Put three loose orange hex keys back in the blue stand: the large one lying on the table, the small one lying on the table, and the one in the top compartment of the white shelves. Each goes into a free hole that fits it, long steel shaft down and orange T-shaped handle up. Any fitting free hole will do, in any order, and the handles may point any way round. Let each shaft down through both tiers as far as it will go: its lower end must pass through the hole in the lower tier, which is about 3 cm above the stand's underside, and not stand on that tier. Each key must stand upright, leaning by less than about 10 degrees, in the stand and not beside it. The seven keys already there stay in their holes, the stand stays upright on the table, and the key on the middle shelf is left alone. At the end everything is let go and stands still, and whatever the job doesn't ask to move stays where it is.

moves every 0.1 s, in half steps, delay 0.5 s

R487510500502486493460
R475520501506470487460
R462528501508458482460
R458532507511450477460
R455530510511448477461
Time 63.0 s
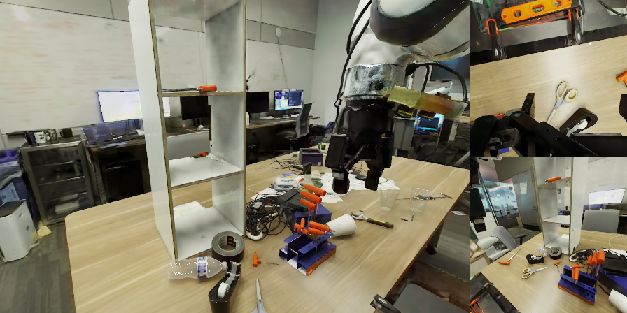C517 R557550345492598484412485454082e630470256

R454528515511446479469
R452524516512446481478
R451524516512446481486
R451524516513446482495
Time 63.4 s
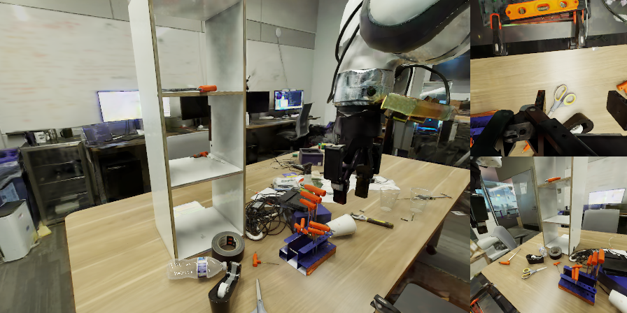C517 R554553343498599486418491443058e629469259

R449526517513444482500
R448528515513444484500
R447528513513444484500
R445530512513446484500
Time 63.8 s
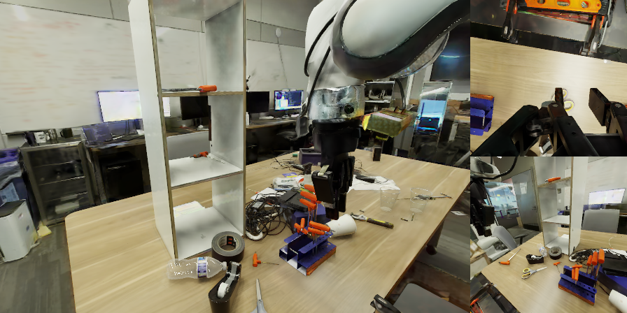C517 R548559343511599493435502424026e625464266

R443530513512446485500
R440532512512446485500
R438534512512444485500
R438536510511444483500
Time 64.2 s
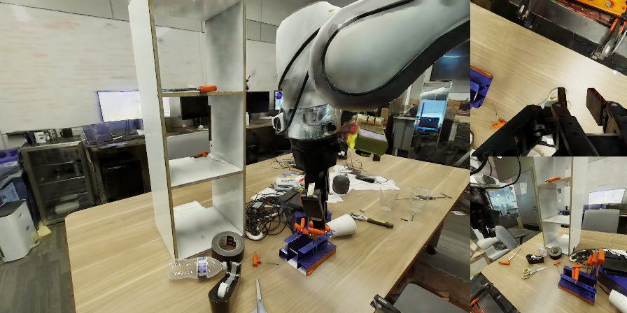C517 R541564343519598504458512410023e620460272

R437538508511444483500
R434540507511446483500
R434540507511446483500
R434542505509446484500
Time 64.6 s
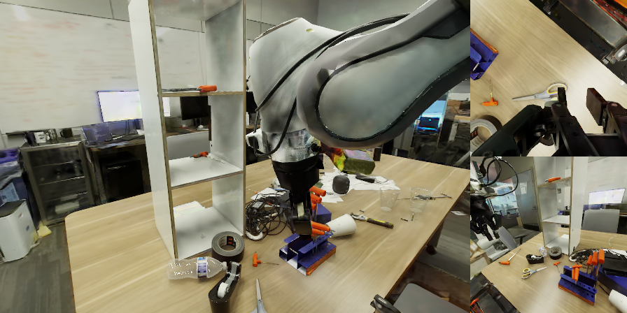C517 R533570344523596518487521403023e613457278

R433542504509446484500
R433542504509446484500
R432542502509446484500
R432544500507446485500
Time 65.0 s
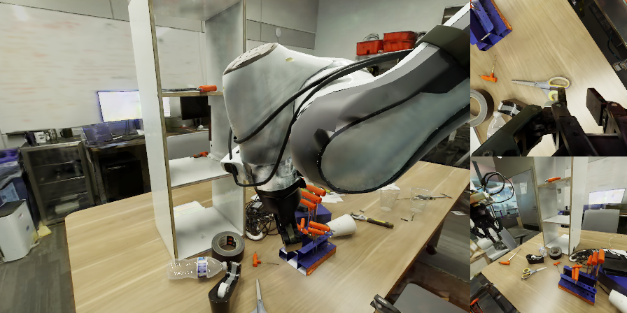C517 R527575344525593529512527404023e607456282

R434544499507446485500
R434544499507446485500
R435544497507446485500
R434544495507446485500
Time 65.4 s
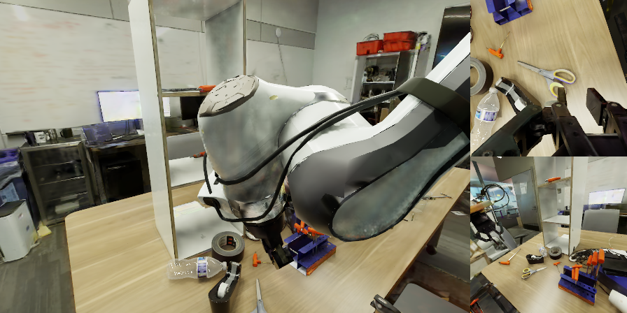C517 R518583344522588542542530415023e597455288

R434544495508446486500
R433546493506444487500
R435546492506446487500
R436546490507446489500
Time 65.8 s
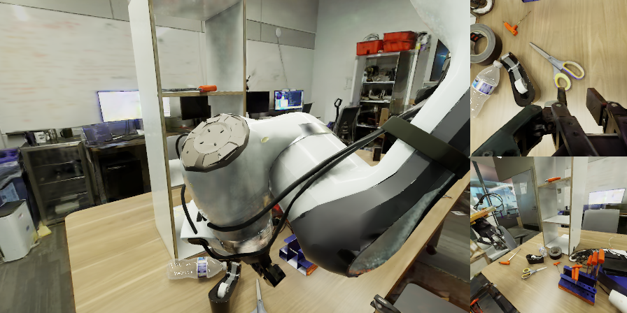C517 R511589343516584551566530431023e588455294

R436546490507446489500
R436546488507446489500
R435548486507446491500
R435548486507446491500
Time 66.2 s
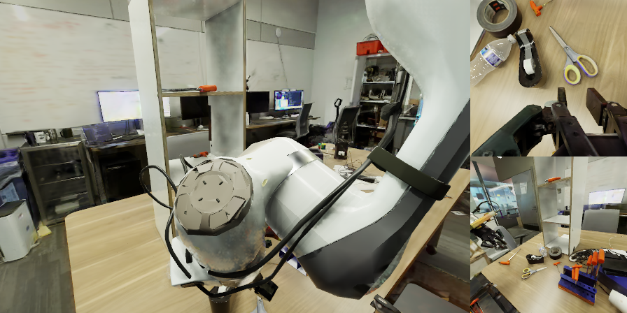C517 R505595342508581558582527450023e581457298

R437550485508446493500
R437552485506446493500
R436554483506448493500
R436556483507448495500
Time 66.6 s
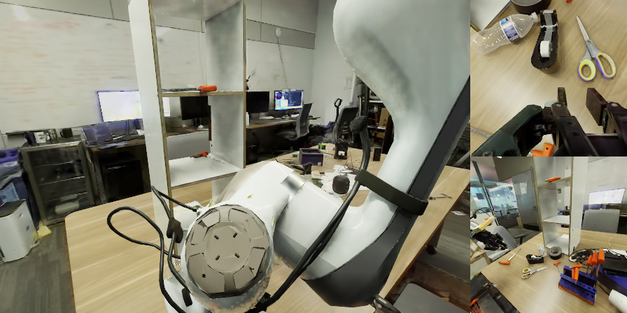C517 R497602340495578562595523479023e573460304

R435556481507448495500
R435558481507448495500
R437558481505450496500
R437560479505450496500
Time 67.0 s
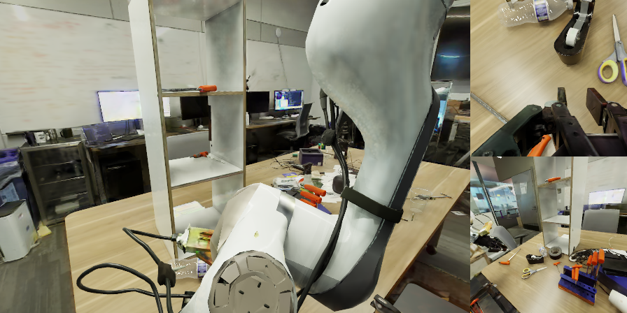C517 R491608338483576563598519505023e567463308

R437560479507448495500
R435562479507448495500
R435564479509448495500
R437562481508450493500
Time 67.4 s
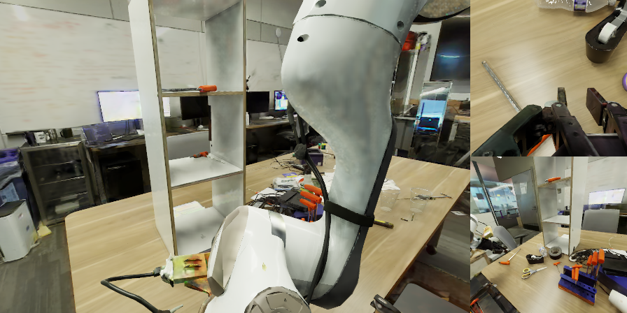C517 R484616335468573560593514533023e560467313

R442556483508454493500
R450548487506462493500
R462534491505474496500
R467528491503478497500
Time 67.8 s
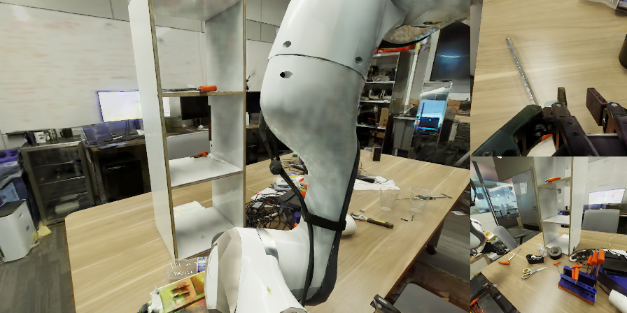C517 R476624332455572553582509557023e553473318

R469522492503478497500
R471520491503478497500
R474520493503480497500
R476520494502482495500
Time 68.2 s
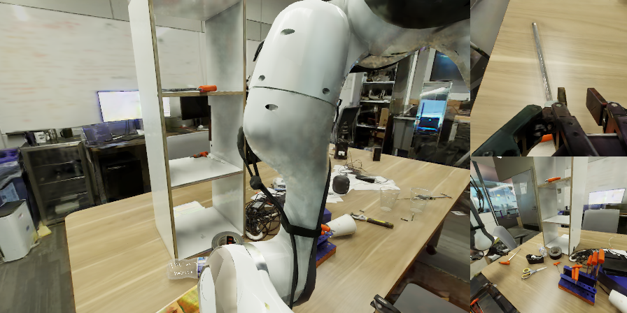C517 R470631330446571546568505573023e547480321

R476520494502482495500
R476520494502482495500
R479514495501486497500
R484510497501490497500
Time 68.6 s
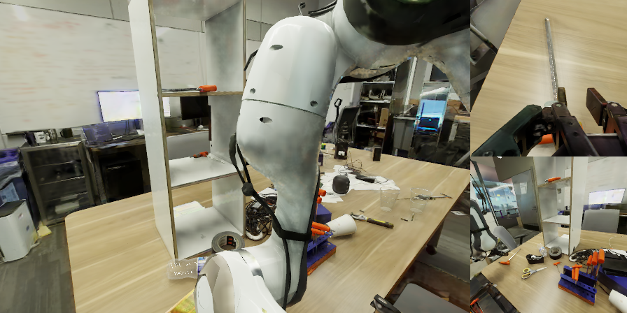C517 R467634329443570542561502579023e545483323

R487508499499494498500
R489504498
R489504498
R489502500
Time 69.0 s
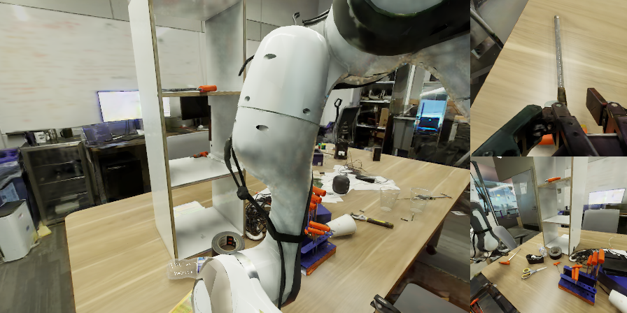C517 R465636328441570540556500583023e543485323

R491502499
R494502500
hold
hold
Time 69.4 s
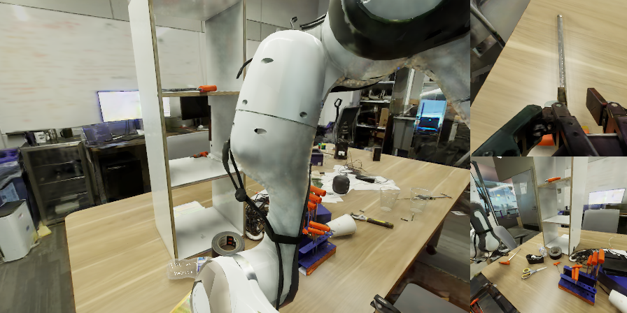C517 R465637328441570539555500584023e543485324

hold
hold
hold
hold
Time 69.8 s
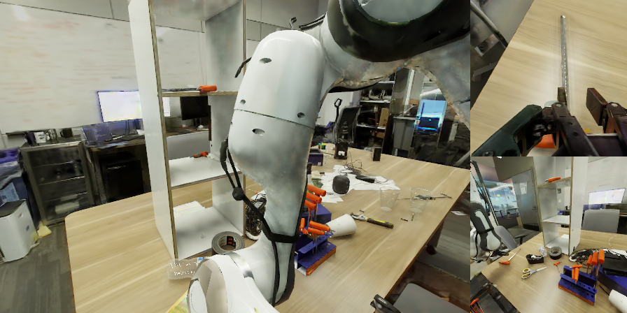C517 R463637328440571538553500585023e542486324

R481518513
R460536525
R460538525
R451552529
R448556528499502498500
R453550524
R456550520
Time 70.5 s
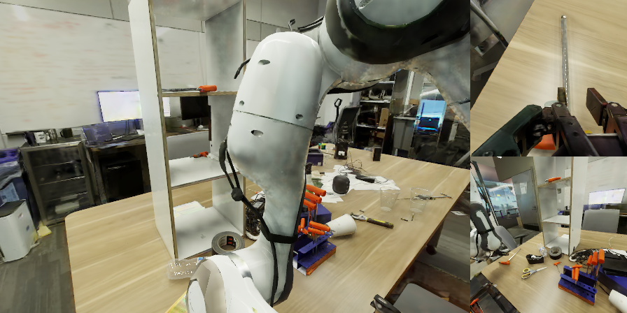C517 R462638329440571538553500585023e542487324

R463546516
R467540514
R474536510
R481532507
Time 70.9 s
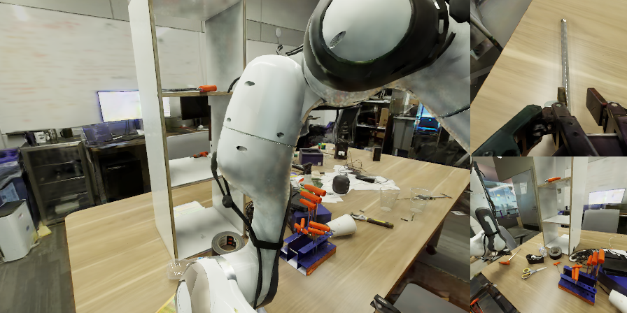C517 R456643333440571538553499585023e538493327

R486528503
R490520502
R489516500
R490516502
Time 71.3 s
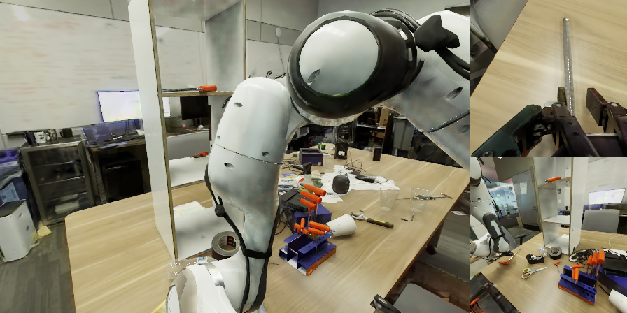C517 R451650336441571538554499584023e534501329

R490518502
R492518501
R494514500
R494508500
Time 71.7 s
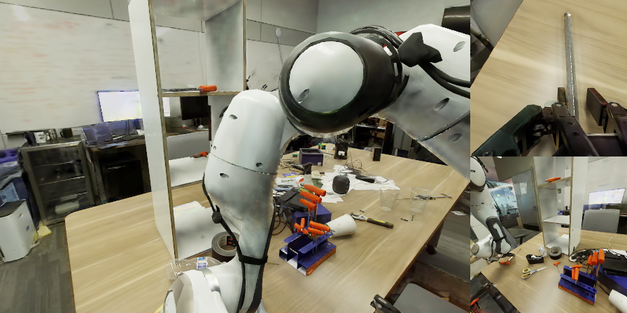C517 R450654337441571538554499584023e533505329

R497508499
R499508498
R499508498
R499508498
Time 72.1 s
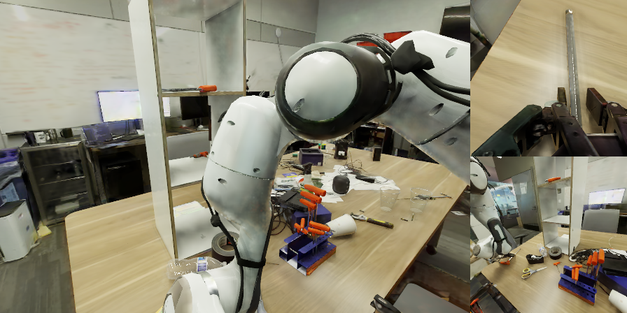C517 R449655337441571538554499584023e532506330

R499508498
R501508497
R501508497
R501508497
R503504497498502501477
R503500497498502501477
R504500499498502501480
R504500500498504501488
R504500500498504501490
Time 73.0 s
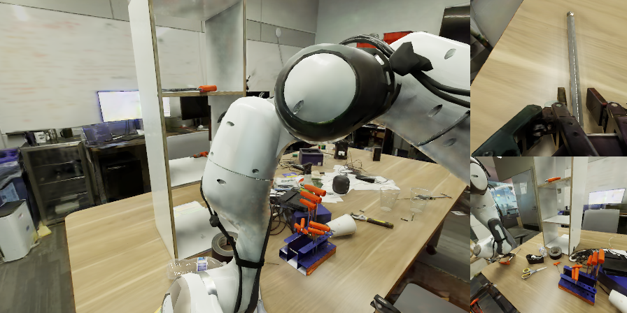C517 R448655338441571538554499584023e532507330

R504500500498504501490
R504500500498504501490
R504500500
R504500500
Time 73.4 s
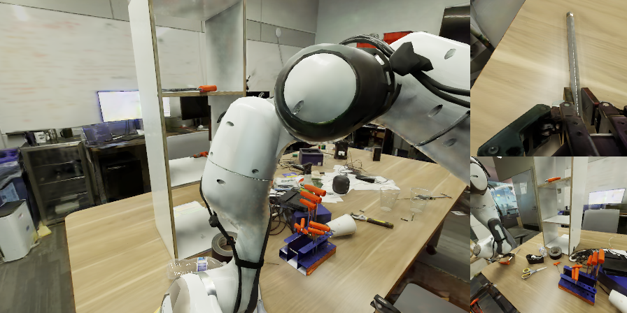C517 R448655337440571538553499585011e532507330

R504500500
R504500500
R504500500
R504500500
R504472500
R504442500
R510416505
R513388512501504502490
R535378536500514506490
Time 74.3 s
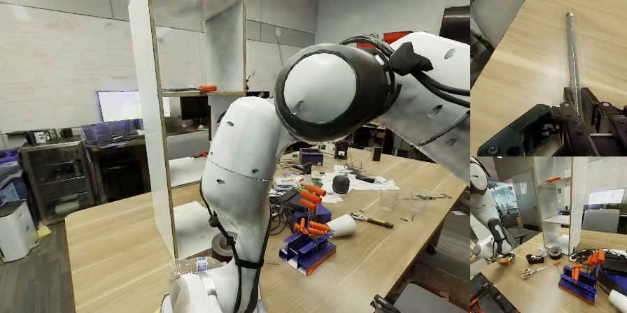C517 R448655337440571538554500584011e532507330

R556376558497526510490
R571392570496532512490
R578404573495534515490
R574416568497532516490
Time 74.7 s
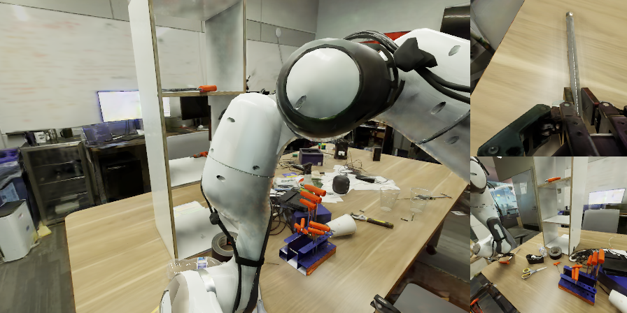C517 R448653337441572538555501583011e533504329

R569420566498534518490
R567420565499534522490
R558422558501530521490
R558420559499532522490
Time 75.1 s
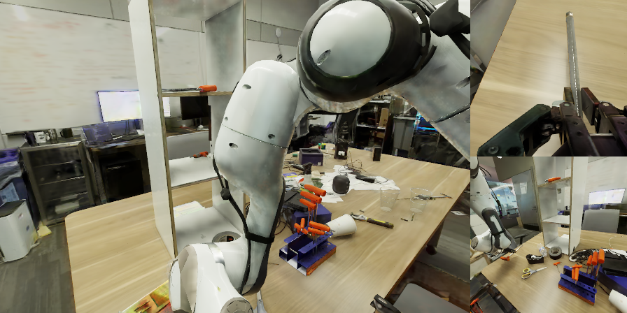C517 R454641345444571543565506576011e539494330

R560418563500532523490
R553422555502530523490
R556420558502530523490
R558420559501532525490
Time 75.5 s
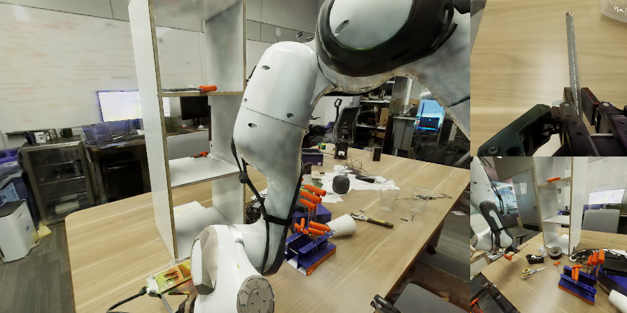C517 R464636355447569549577514563011e545488332

R550426550502528523490
R554424553503530525490
R557422556502532527490
R546428545502526523490
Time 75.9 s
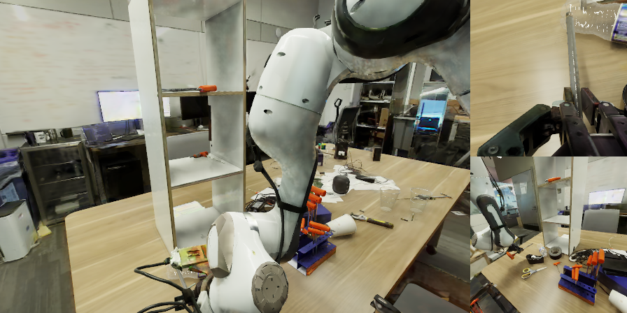C517 R471630364450566556585523548011e551483333

R550426550503530525490
R554422554502534527490
R544432543504526522490
R552430547502530523490
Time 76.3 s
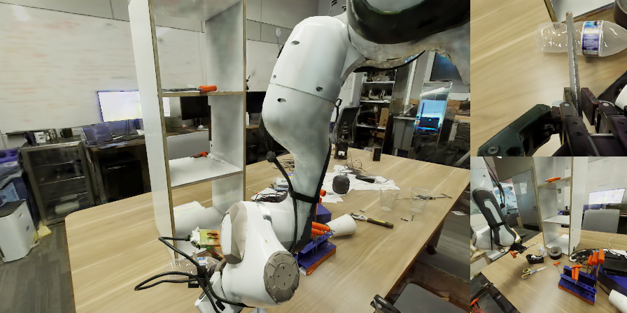C517 R479625372454564562589533533011e556479333

R557426551502534527490
R565424559500540530490
R571420563501544532490
R573422565501544532490
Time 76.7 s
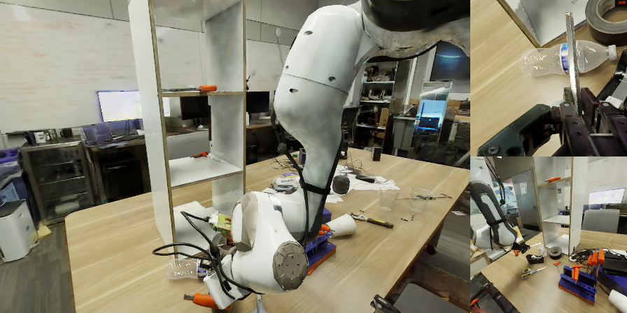C517 R486620380457561567588544517011e560475333

R574422562502544533490
R574426560504544533490
R575428558503546531490
R576430555503546531490
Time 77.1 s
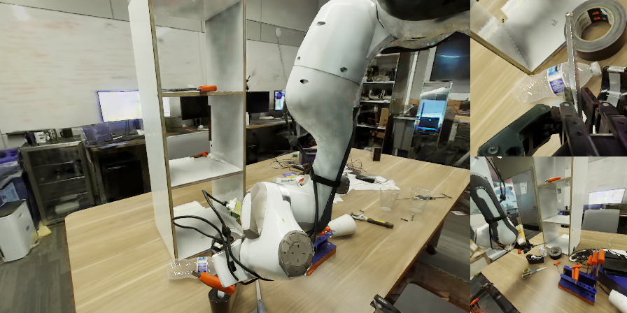C517 R493616388463559572584554499011e565472332

R575430553503546531490
R577432552505546530490
R577434552505546530490
R578438550505546530490
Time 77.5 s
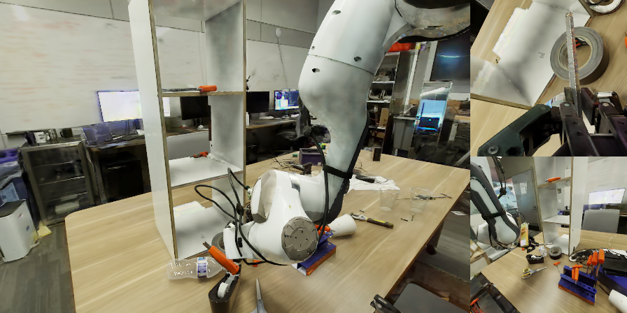C517 R502610397471557577572566478011e570469331

R579440547505546530490
R579444545507546530490
R580446543507546530490
R579448541509546529490
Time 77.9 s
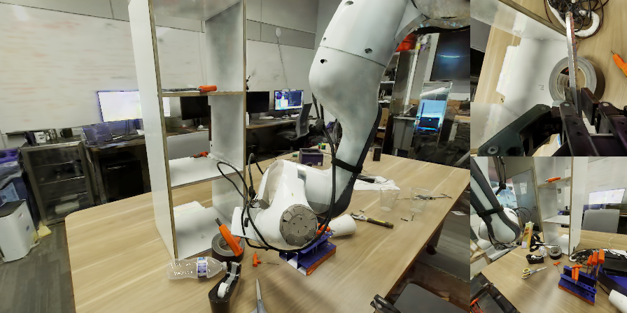C517 R512606405482555581553575461011e573467330

R581448540509546529490
R580450538509546529490
R580452538510546528490
R580454537510546528490
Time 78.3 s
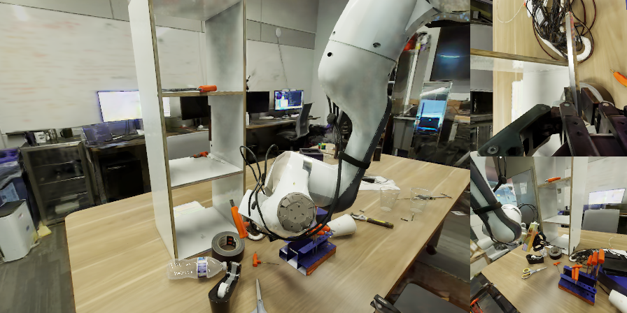C517 R522602412493555583530581449011e576465329

R580456537510546528490
R577458535510544528490
R577458535512544527490
R575460536513544529490
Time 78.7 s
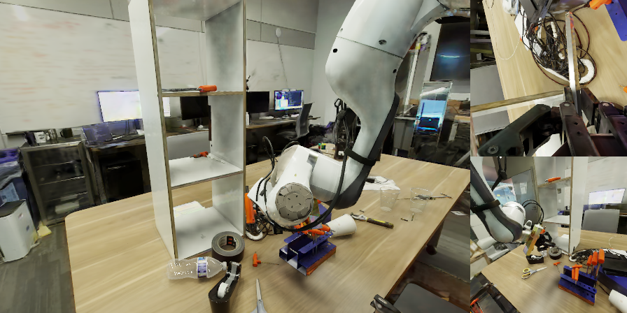C517 R533600418505555583504583445011e579465329

R573462535513544529490
R572464533514542531490
R571466531514542531490
R571468529514542531490
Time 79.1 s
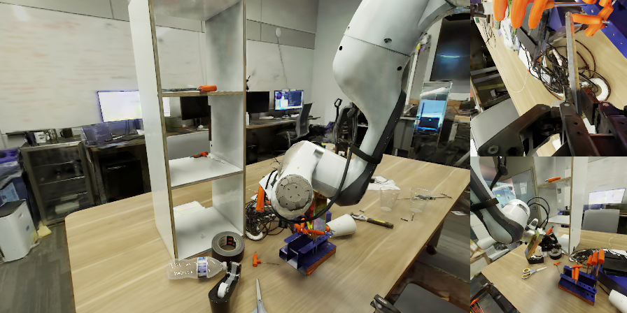C517 R543599422516556581478582448011e581464329

R567468526513540534490
R565470525513540534490
R564472523511538536490
R561474522511538536490
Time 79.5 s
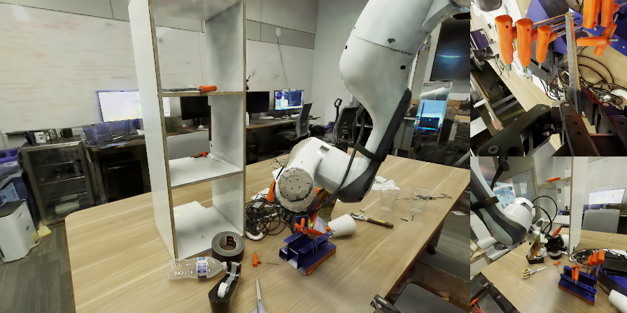C517 R554598426525557579454578458011e583464330

R561474520511536536490
R559474521511536536490
R558474519510536539490
R556474518510536539490
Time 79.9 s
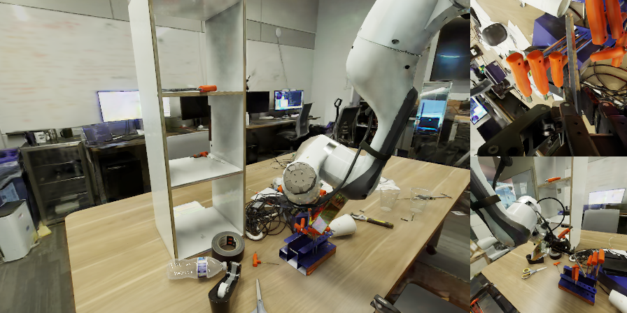C517 R563598429531558575433569474011e585464331

R556474518510536539490
R555476516509536537490
R553476517509536537490
R538474511507524525490
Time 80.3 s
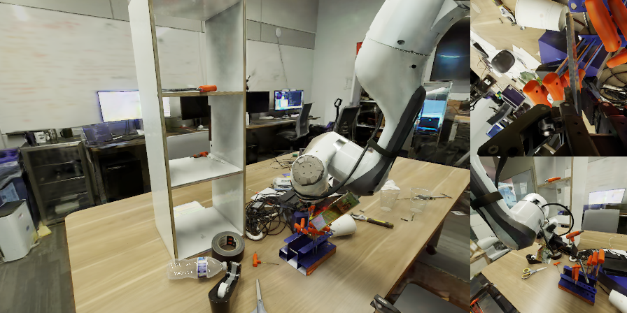C517 R572599432534562571417555492011e588464332

R534474511508522522490
R529474510508520522490
R529476510508520522490
R525474510506514515490
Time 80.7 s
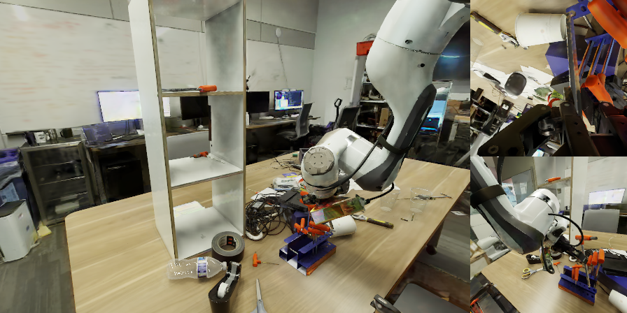C517 R580600434534567566407536511011e591464332

R523474511505512513490
R521474509505510513490
R521476509505512513490
R523476511505512513490
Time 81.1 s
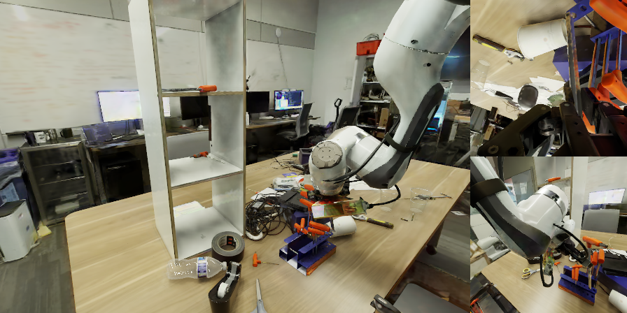C517 R585600435533570563406521525011e594464333

R523476511505514513490
R518476508505510509490
R512478508504504505490
R507478506
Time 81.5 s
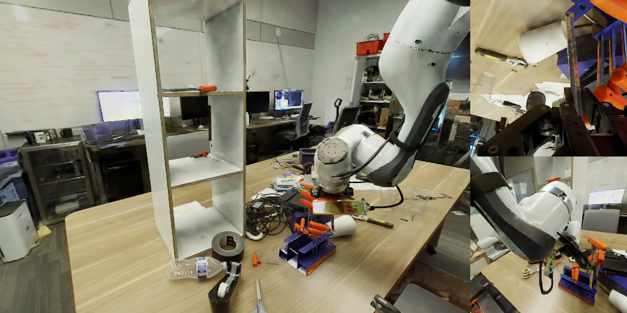C517 R588600435532572562406514531011e595464333

R505478507
R505476507
R507476506
R507478506
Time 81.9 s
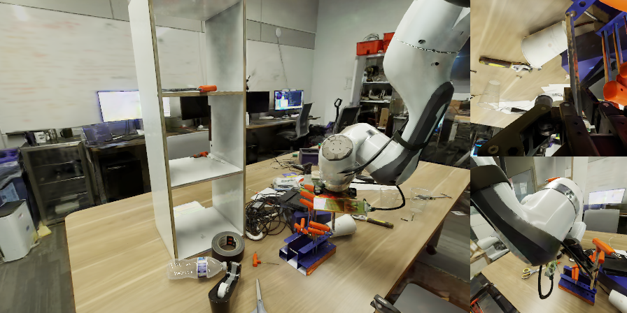C517 R591600436531573561408508538011e596464333

R505482502
R503488501
R501494497
R502500495
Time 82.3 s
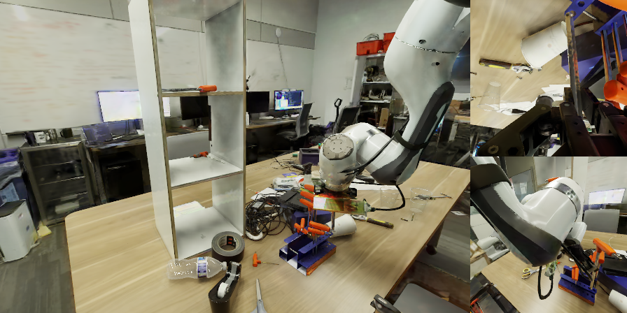C517 R591600436531573561408507539011e596464333

R502502493
R502502493
R502502495
hold
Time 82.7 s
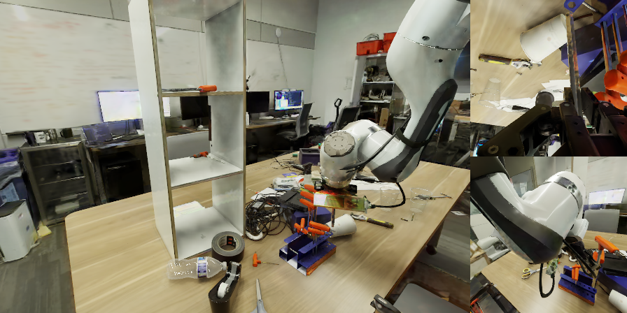C517 R591597437531572562408506539011e596463332

hold
hold
hold
hold
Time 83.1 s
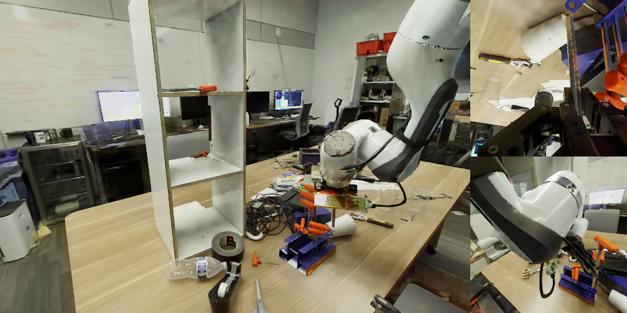C517 R591597437531573562408507538011e597463332

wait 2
R498514507
R496524512
R495528515
R494534519
R495536525
R494536530
R495536532501506504490
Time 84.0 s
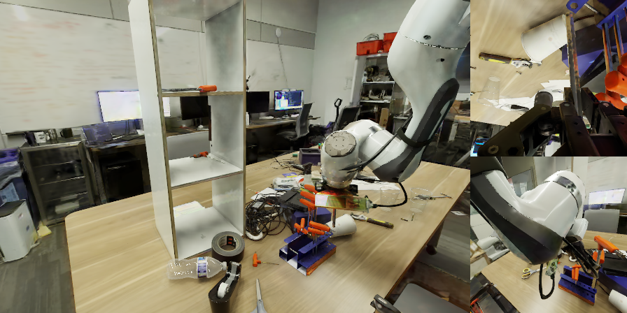C517 R591597437530572562407507537011e597463332

R496530529501506504490
R496528529
R496528529
R496526529
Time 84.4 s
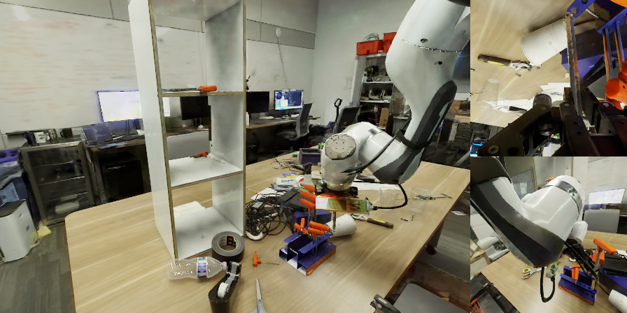C517 R591600437530573561407508536011e596464333

R496524525
R496520523
R497518520
R496516518
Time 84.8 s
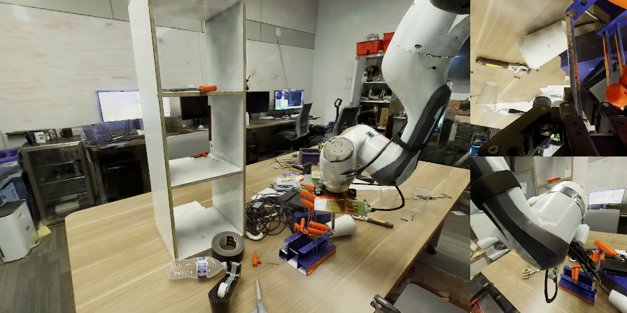C517 R591602438530574561407508536011e596465336

R496514518
R496514517
R496510512
R496506508
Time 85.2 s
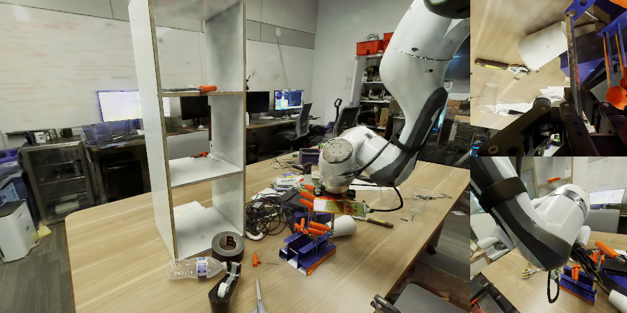C517 R591604439530574560407508537011e596466338

R497502503
R496498500
R497496497
R499496496
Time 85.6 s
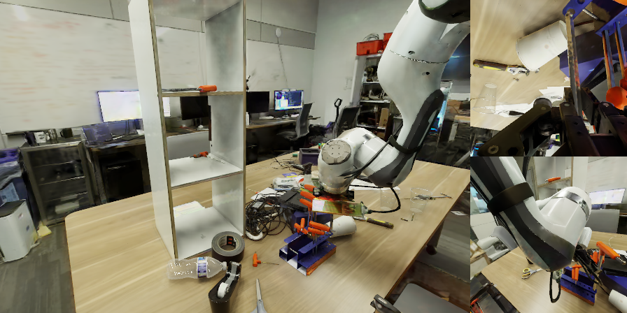C517 R591605441530574561408507538011e596467339

R500496496
R501496497
R501496497
R501496497
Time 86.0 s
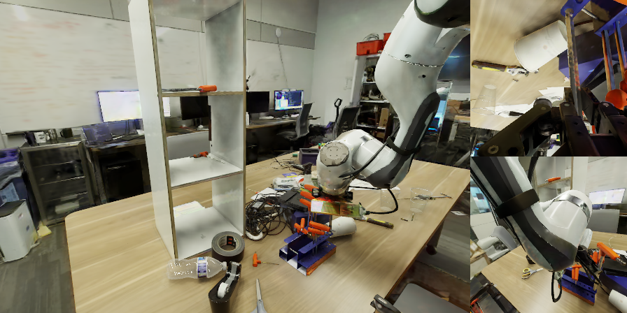C517 R591606442530573561408506538011e596468341

R500496496
R500496496
R501496497
R501496497
R503496497
R503496497
R502498495
R502500495
R502500495
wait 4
